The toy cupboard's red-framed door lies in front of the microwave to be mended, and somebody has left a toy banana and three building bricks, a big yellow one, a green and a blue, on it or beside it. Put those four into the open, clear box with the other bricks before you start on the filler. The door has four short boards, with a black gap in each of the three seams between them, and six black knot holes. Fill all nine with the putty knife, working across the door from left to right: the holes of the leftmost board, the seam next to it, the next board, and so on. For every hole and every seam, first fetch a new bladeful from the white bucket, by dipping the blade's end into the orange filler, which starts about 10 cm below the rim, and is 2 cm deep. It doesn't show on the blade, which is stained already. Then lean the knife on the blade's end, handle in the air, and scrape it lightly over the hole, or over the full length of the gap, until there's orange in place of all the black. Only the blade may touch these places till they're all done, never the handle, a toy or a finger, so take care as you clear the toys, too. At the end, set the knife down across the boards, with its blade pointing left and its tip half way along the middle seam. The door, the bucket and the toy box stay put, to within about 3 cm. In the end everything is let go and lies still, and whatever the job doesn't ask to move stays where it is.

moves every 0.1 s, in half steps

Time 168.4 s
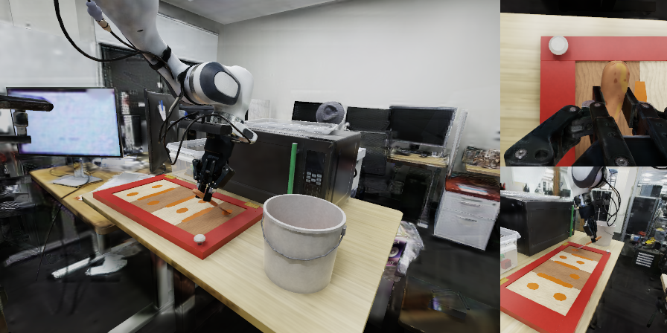C516 R470563392476591466419500558023e407447344

R471486463
R474462467505492497490
R475442473505486495490
R482440484507472494490
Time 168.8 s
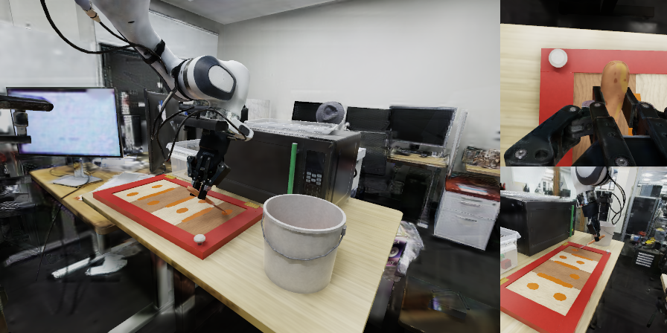C516 R467560389476591467417498556023e404443341

R488444491507460494490
R494464501509444494490
R502482510509432494490
R512502524515418493490
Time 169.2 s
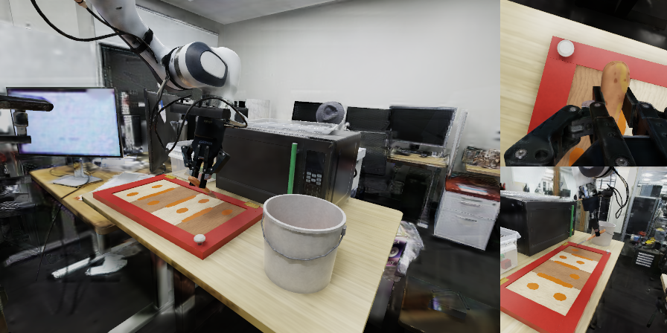C516 R467554391485593466405496532023e400441338

R518514533519406494490
R516520542521400495490
R512522544522396497490
R505520548524394499490
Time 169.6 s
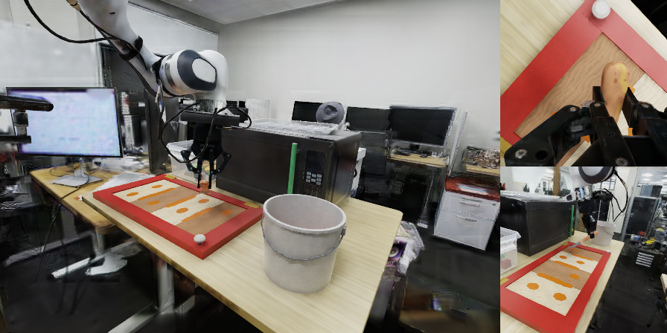C516 R470558399500596472402495483023e399440339

R499520551525392501490
R495520548523396503490
R492520547524400505490
R494534538527416510490
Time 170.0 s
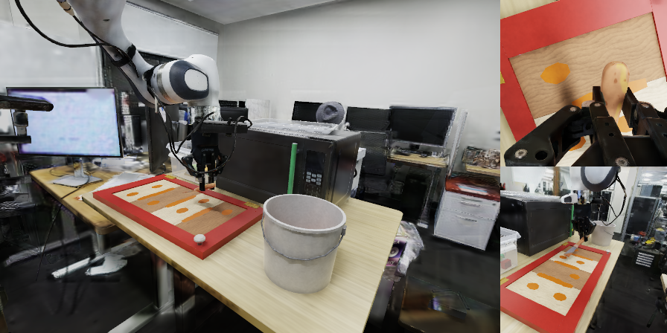C516 R470563408506599485423495436023e399440338

R495548532533430517490
R502566518534454525490
R508582506536474531490
R511578502531486528490
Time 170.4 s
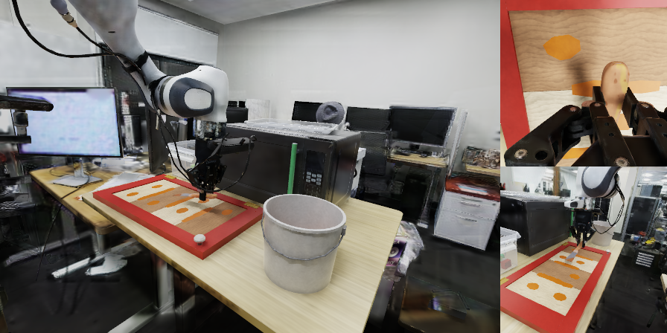C516 R470572410493600500440496420023e404442338

R511568504528492524490
R509550510522496517490
R508534519519496512490
R507518521515498505490
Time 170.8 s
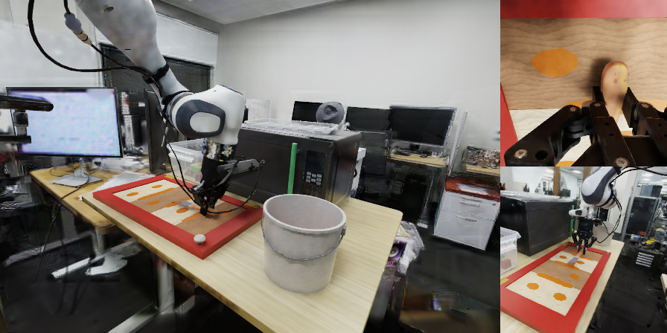C516 R470581408481598509442496419023e411446338

R506506519511498502490
R506498517508498498490
R505494513507498496490
R505494511507500496490
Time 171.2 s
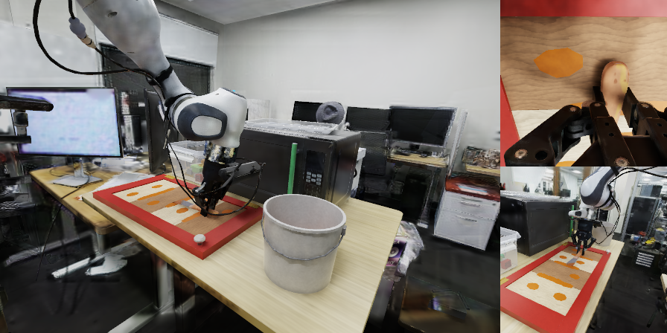C516 R470582409480597510442497418023e412447339

R506496509505500497490
R505496505
hold
hold
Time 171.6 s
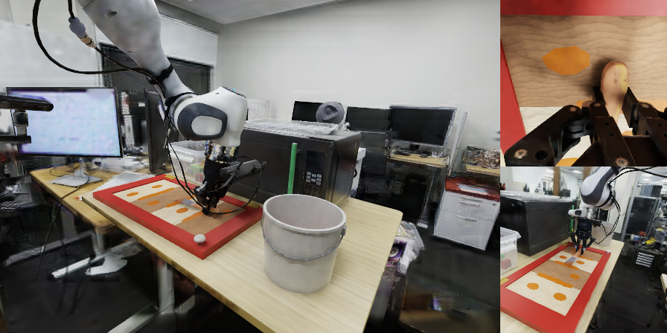C516 R471581411481597513442499418023e413447338

hold
R497502497
R497502497
R497502497
R497502497
hold
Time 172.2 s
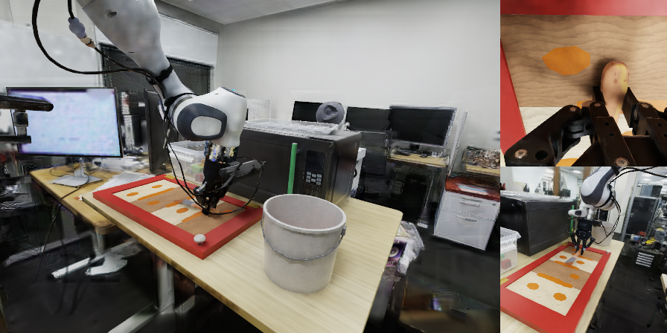C516 R471582411481597513442499418023e413447338

hold
hold
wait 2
R500498500500500500526
R500498500500500500526
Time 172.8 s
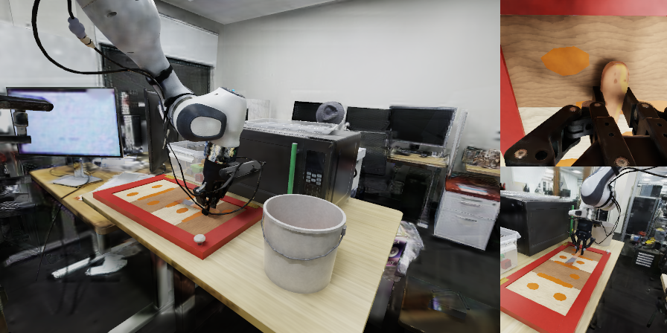C516 R471582411481597513442499418027e413447338

R500498500500500500526
R500498500500500500519
R500482500500500500511
R500466500
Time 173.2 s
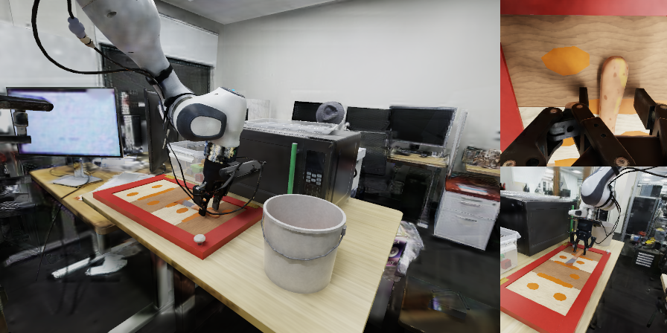C516 R471581411481597513442500418049e412446338

R500436498500500500538
R497412497500500502538
R493384495498500502535
R492364494499500504526
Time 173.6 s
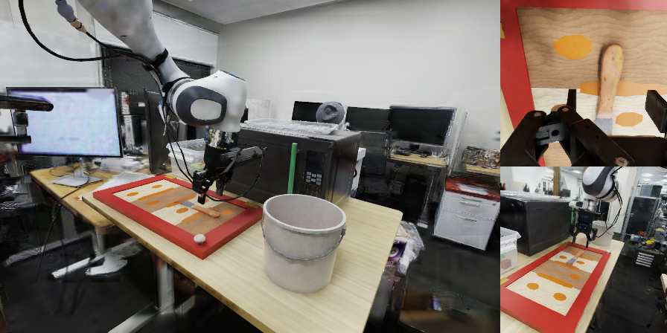C516 R472570411483598513443501418074e408443335

R491364496499502504518
R491374498499502504509
R491406498497504505500
R492432500497504507500
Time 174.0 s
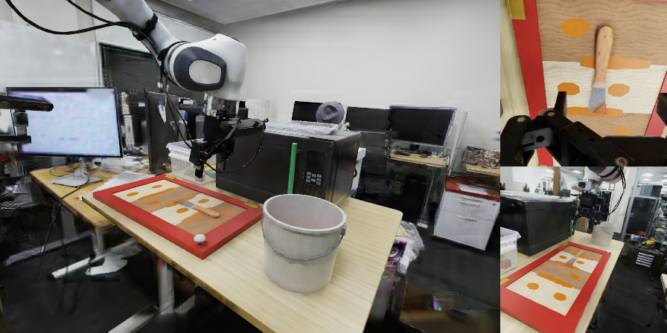C516 R472554411484598513444502417087e400438331

R494462499497504507500
R496482501497504507500
R496492501497506507500
R497494503497506507500
